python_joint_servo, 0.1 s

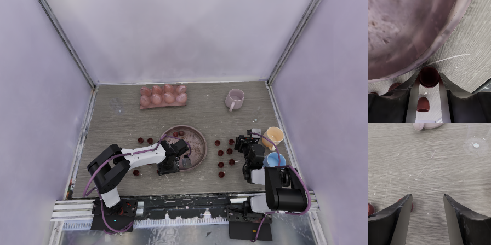R joints -1 86 12 58 -3 2, 353 -299 75, 96 4 -28, 3 -100 -5, 48. L joints -52 103 60 -47 0 25, 180 108 24, 0 1 -100, -97 -25 -1, 30. Camera -105 -13 1002, 50 2 -86, 5 -100 0
right.servo_j([-0.020, 1.503, 0.212, 1.012, -0.054, 0.030])
right.gripper.move(0.048)
left.servo_j([-0.901, 1.792, 1.046, -0.826, -0.007, 0.429])
left.gripper.move(0.030)

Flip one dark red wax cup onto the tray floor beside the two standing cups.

right.servo_j([0.000, 1.264, 0.242, 0.736, -0.078, 0.130])
left.servo_j([-0.901, 1.766, 1.080, -0.883, -0.004, 0.422])
left.gripper.move(0.023)
